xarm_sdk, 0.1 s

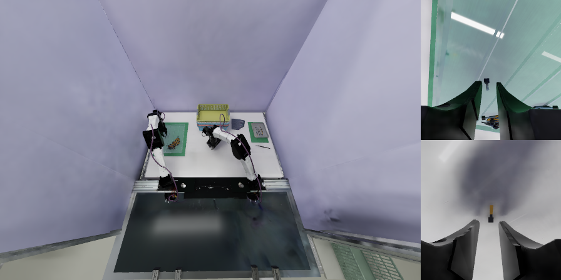R 320 -5 28, 12 -12 -99, -64 -76 1, 30. L 457 440 26, 11 6 -99, 41 -91 -1, 18. Camera -169 17 954, 52 -1 -85, -1 -100 1
right.set_servo_cartesian([319.6, -4.6, 27.6, 179.3, -9.6, -40.0])
right.set_gripper_position(294)
left.set_servo_cartesian([457.2, 440.0, 25.6, -179.5, -7.0, 24.1])
left.set_gripper_position(184)

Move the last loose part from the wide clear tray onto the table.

right.set_servo_cartesian([316.4, -5.3, 13.4, 178.6, -9.5, -39.8])
right.set_gripper_position(308)
left.set_servo_cartesian([457.8, 442.0, 17.2, -179.6, -7.3, 23.8])
left.set_gripper_position(181)
